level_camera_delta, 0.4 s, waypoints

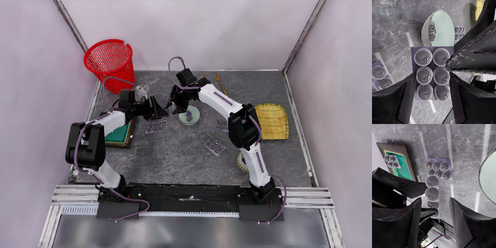R -104 823 553, -58 78 22, 77 62 -16, 45. L -142 841 533, 77 49 42, 61 -76 -23, 50. Camera 956, -3 87 49, 100 4 0

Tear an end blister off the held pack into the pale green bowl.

R485512503501501501501 L500500500500500500493
